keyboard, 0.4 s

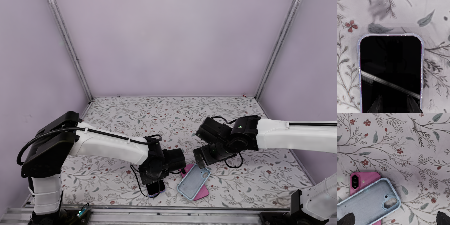R 146 538 368, -14 91 40, 94 -1 35, 93. L -74 625 340, -12 93 34, 93 -2 36, 31. Camera 651, -1 65 76, 100 2 0

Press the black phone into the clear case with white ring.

L> d1 r5 x1
